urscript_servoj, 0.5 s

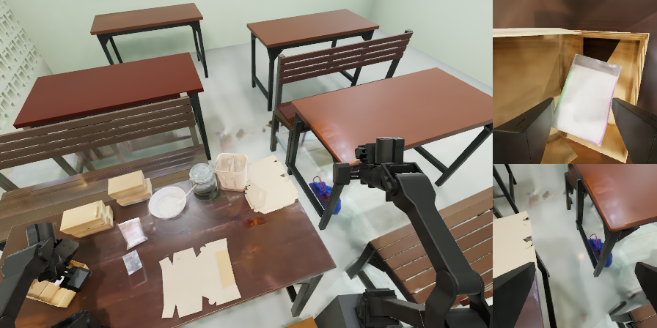R joints -1 70 74 -44 0 0, 354 -407 275, 76 -1 -65, -2 -100 -1, 86. L joints 24 61 37 -49 -19 44, 167 540 81, 12 42 -90, -26 -86 -44, 48. Camera -111 -55 854, 67 -2 -75, -6 -100 -3
servoj([-0.0240, 1.2284, 1.2844, -0.7623, -0.0074, 0.0087]) # right
rq_move(0) # right
servoj([0.4248, 1.0659, 0.6544, -0.8534, -0.3394, 0.7689]) # left
rq_move(114) # left

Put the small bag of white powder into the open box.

servoj([0.4410, 1.0910, 0.5987, -0.7692, -0.3341, 0.7814]) # left
rq_move(121) # left
